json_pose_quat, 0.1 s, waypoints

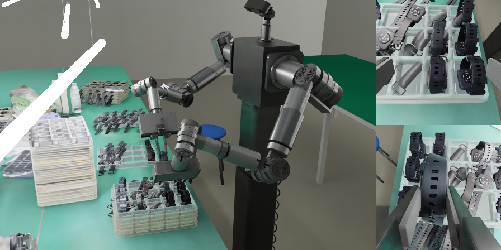R 515 145 234, 4 64 -77, 100 -6 1, 20. L 534 323 193, -8 -70 -71, -99 11 1, 80. Camera 936 1619 903, -32 -88 -34, -94 34 0
{"right": {"position": [0.515, 0.145, 0.234], "rotation": [0.231, -0.684, -0.645, -0.250], "gripper": 0.020}, "left": {"position": [0.534, 0.323, 0.193], "rotation": [0.286, 0.618, -0.687, 0.253], "gripper": 0.080}}

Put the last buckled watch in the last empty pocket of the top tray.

{"right": {"rotation": [0.232, -0.684, -0.645, -0.250], "gripper": 0.013}, "left": {"rotation": [0.282, 0.619, -0.687, 0.254]}}
